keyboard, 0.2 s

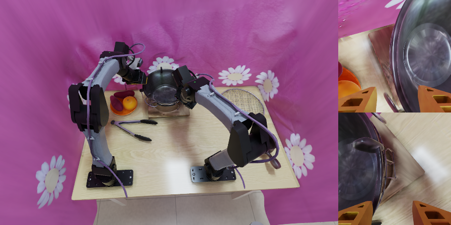R 83 673 516, 1 86 50, 79 31 -54, 35. L -137 676 625, 42 85 30, 90 -36 -26, 35. Camera 848, 1 84 55, 100 -1 0

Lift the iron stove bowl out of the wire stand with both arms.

R> a2 f2 w2
